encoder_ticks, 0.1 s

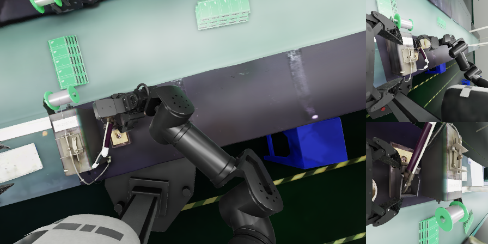R joints -34 -26 64 -90 2 18 61, 309 78 34, -25 64 -73, 93 36 0, 79. L joints 68 33 48 -137 20 -3 -76, 159 255 233, 15 -80 -58, -99 -17 -2, 92. Camera 327 -180 707, -2 0 -100, 10 -100 -1
1666,1756,2775,1019,2065,2250,2738,79,2817,2421,2593,491,2273,2015,1178,92

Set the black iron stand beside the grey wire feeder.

1667,1758,2774,1019,2065,2249,2737,38,2817,2421,2593,491,2273,2015,1178,92
